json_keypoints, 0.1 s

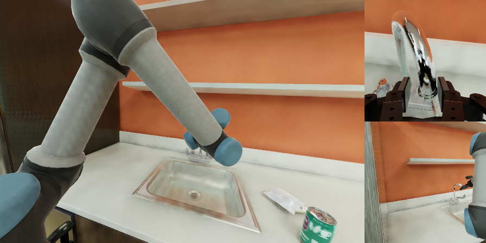R 630 -315 182, 80 16 -58, 19 -98 0, 30. Camera -63 -344 394, 95 28 -16, 29 -96 5
{"arm": {"points": [533.8, -333.6, 251.7, 625.2, -290.1, 182.5, 634.7, -339.5, 182.4]}}

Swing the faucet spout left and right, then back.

{"arm": {"points": [518.6, -275.0, 253.9, 616.6, -249.9, 184.7, 616.6, -299.8, 184.5]}}
